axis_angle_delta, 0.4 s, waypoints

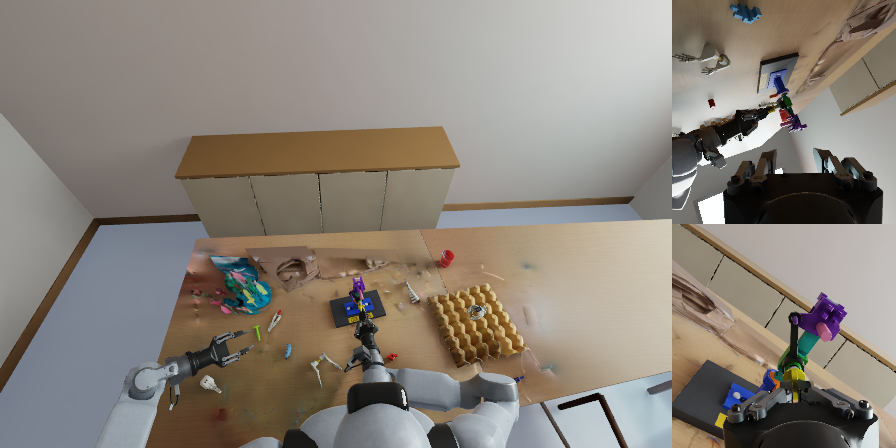R 515 -46 120, 98 6 -20, 16 -80 57, 6. L 349 327 295, 50 -80 -33, 85 39 34, 42. Camera -54 53 1290, 66 -1 -75, -4 -100 -2

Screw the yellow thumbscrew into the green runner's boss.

right position: 0.7 0.1 -0.1; rotation: 0.33 -0.68 -0.65 1.5; gripper: 0.0
left position: 0.0 0.0 0.0; rotation: -0.17 -0.03 0.98 0.1; gripper: 4.3
